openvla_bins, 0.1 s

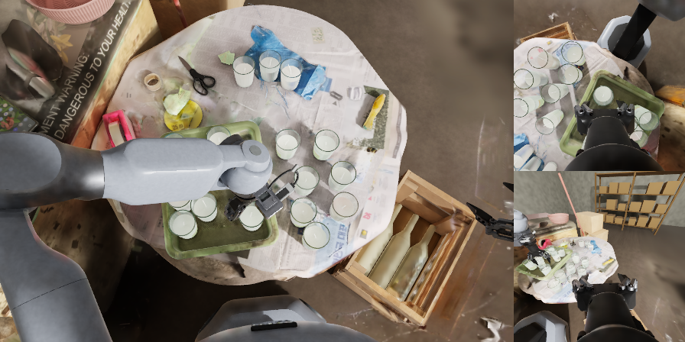R 460 47 749, -35 -49 80, 89 -44 12, 90. L -20 94 956, -1 36 93, -79 58 -22, 83. Camera 1038, 0 -35 -94

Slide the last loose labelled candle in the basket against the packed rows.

128 128 128 128 128 128 255 129 129 127 128 128 128 235
